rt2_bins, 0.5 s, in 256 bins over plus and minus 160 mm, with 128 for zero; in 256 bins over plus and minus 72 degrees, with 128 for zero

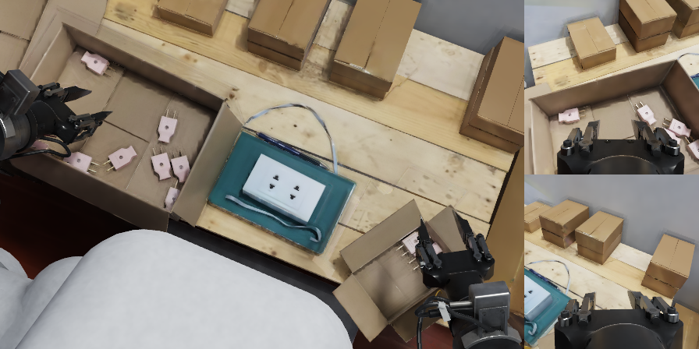R 325 -227 201, 67 35 -65, 52 -85 7, 45. L 304 308 136, 54 -22 -81, -36 -93 1, 45. Camera 95 -55 1256, 18 8 -98, 39 -92 0

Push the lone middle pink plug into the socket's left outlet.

0 149 221 116 115 135 172 126 103 112 95 136 170 110 128
